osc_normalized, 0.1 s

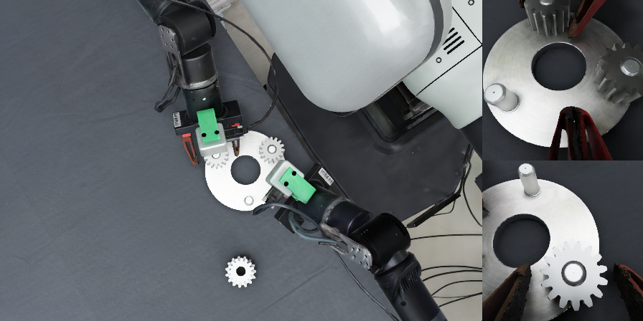R 232 -40 22, 26 66 -71, 93 -37 0, 61. L 176 61 20, 24 -69 -68, -95 -32 -1, 0. Camera 290 127 1012, -9 -13 -99, -83 55 0

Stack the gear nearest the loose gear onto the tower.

[0.000, 0.000, 0.000, 0.000, 0.000, 0.000, -0.35, 0.000, 0.000, 0.000, 0.000, 0.000, 0.000, 1.00]
